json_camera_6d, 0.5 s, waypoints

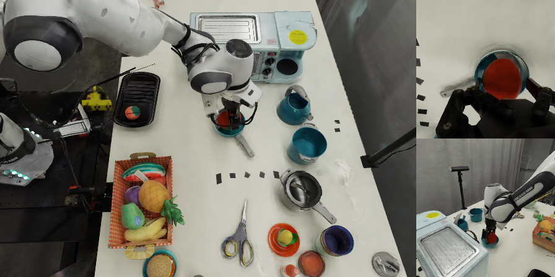R 78 -73 1016, -1 46 89, -17 -88 45, 88. Camera 919, 0 -45 -89
{"arm": {"position": [0.078, -0.073, 1.016], "rotation": [-0.985, 0.149, -0.083, -0.171, -0.877, 0.449], "gripper": 0.088}}

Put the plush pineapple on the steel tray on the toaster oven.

{"arm": {"position": [0.031, -0.050, 0.931], "rotation": [-0.999, 0.028, -0.019, -0.033, -0.891, 0.454], "gripper": 0.088}}
